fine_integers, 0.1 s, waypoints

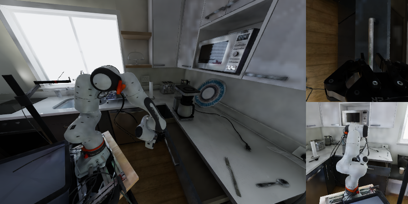R 461 -237 -47, 69 -4 -73, 65 -41 64, 33. Camera 14 -583 619, 61 65 -45, 73 -69 0
46063,-23692,-4715,21744,13824,8369,3347

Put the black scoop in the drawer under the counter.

45935,-23534,-4081,21540,13793,8499,3441
